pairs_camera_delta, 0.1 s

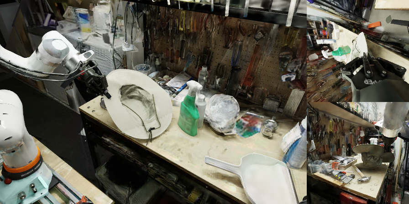R -204 -25 940, 66 73 20, -68 46 58, 8. Camera 693, 0 -82 -58

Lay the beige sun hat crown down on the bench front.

position x=+2 y=+16 z=+18 rotation rx=-3.3 ry=+4.2 rz=-0.8 grip=-8
